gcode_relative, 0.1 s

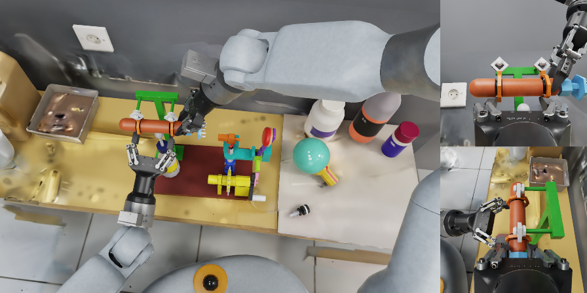R 521 -2 270, 14 48 -86, 96 -29 0, 32. L 550 51 251, 86 -38 34, -39 -92 -4, 77. Camera 84 -4 991, 45 -10 -89, -23 -97 0

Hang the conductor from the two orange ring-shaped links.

T1 G91 G1 X0.0 Y0.0 Z0.0 A0.0 B0.0 C0.0 S0.0
T2 G91 G1 X-2.6 Y1.9 Z-3.4 A0.0 B0.0 C0.0 S77.2
